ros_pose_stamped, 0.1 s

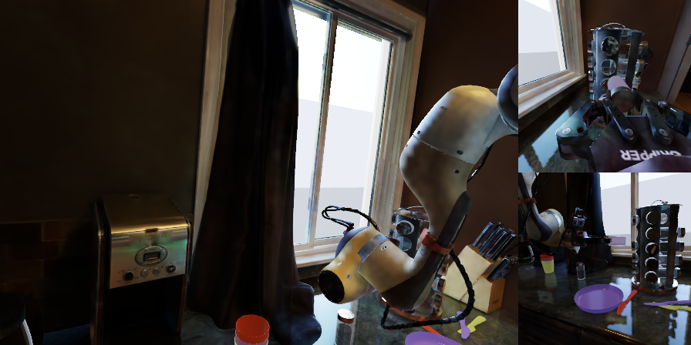R 498 -174 212, 22 -97 -9, -97 -22 1, 44. Camera 32 588 525, 86 -50 -10, -50 -86 8
pose: {position: {x: 0.4978, y: -0.1743, z: 0.2120}, orientation: {x: 0.578, y: -0.457, z: 0.526, w: 0.424}}
gripper: {position: 0.0438}

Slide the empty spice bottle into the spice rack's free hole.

pose: {position: {x: 0.5045, y: -0.1810, z: 0.2363}, orientation: {x: 0.566, y: -0.436, z: 0.555, w: 0.427}}
gripper: {position: 0.0032}
